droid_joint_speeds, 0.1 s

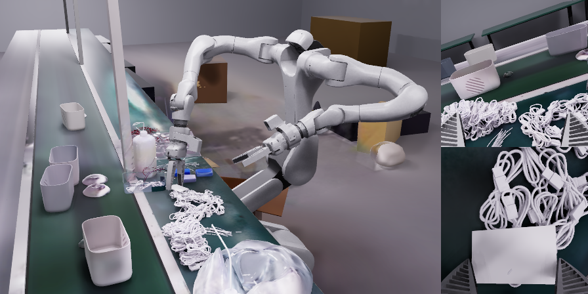R joints 15 -23 -125 -93 17 -13 40, 550 19 30, 19 22 -96, 63 72 29, 97. L joints 167 44 -24 -165 -26 20 34, 367 265 200, 93 1 -36, -10 -95 -30, 119. Camera 959 1686 819, -32 -88 -34, -94 34 0

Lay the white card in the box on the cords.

[0.17, -0.10, 0.03, -0.04, 0.02, 0.14, 0.13, 0.23, 0.00, 0.00, 0.00, 0.00, 0.00, 0.00, 0.00, 0.01]
